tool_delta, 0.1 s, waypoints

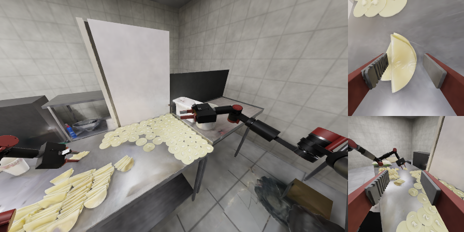R 47 262 467, -99 13 -1, -1 0 100, 49. L -653 563 428, 36 79 51, 54 27 -80, 54. Base. Camera 583, 0 50 87, 100 0 0

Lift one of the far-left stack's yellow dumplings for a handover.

R501500499500500500501 L499510501494499496499 B500500500
